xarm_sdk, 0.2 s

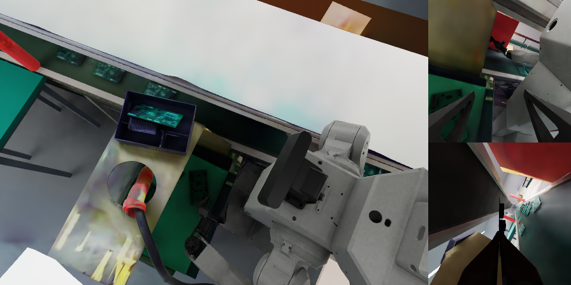R 334 -464 166, 94 -7 33, 29 -34 -90, 2. L 238 116 207, 1 -98 -21, -95 -8 32, 89. Camera 244 141 1275, 13 -23 -96, -86 -51 0
right.set_servo_cartesian([334.0, -464.1, 165.6, -69.7, -17.2, -100.6])
right.set_gripper_position(21)
left.set_servo_cartesian([238.2, 115.8, 207.4, 123.6, -67.6, -31.1])
left.set_gripper_position(844)

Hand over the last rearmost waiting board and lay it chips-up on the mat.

right.set_servo_cartesian([320.2, -442.6, 183.7, -64.4, -19.4, -99.2])
right.set_gripper_position(0)
left.set_servo_cartesian([238.3, 115.8, 207.6, 123.5, -67.7, -31.0])
left.set_gripper_position(849)
